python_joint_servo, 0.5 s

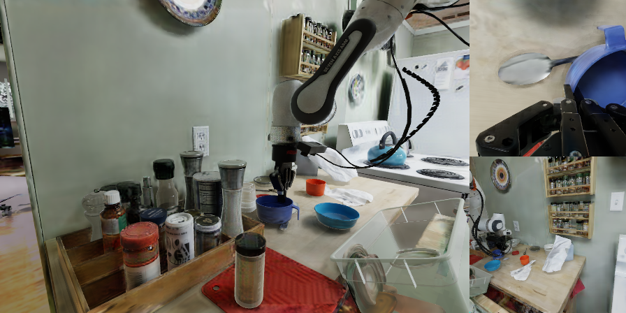R joints 12 15 13 -135 6 149 9, 449 235 50, -7 10 -99, -17 98 11, 4. Camera 54 784 307, 73 -65 -19, -66 -75 1
arm.servo_j([0.215, 0.269, 0.229, -2.353, 0.102, 2.603, 0.163])
arm.gripper.move(0.004)

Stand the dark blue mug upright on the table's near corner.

arm.servo_j([0.168, -0.046, 0.192, -2.430, 0.168, 2.362, 0.067])
arm.gripper.move(0.000)
